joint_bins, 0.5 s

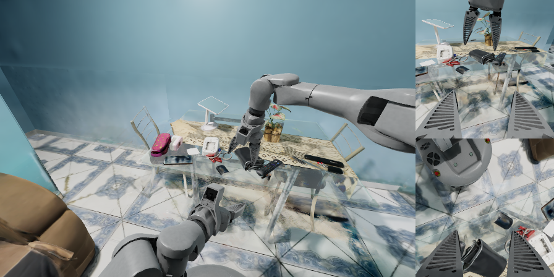R joints 13 -36 -85 -71 -12 19 78, 499 -137 148, 18 8 -98, 55 82 17, 109. L joints 84 28 36 -144 -30 50 31, 306 -54 103, 78 -41 -47, -47 -88 0, 119. Base. Camera -119 24 604, 87 -1 -50, -1 -100 1

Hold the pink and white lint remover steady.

128 128 128 128 128 128 128 231 128 128 128 128 128 128 128 253 148 132 133
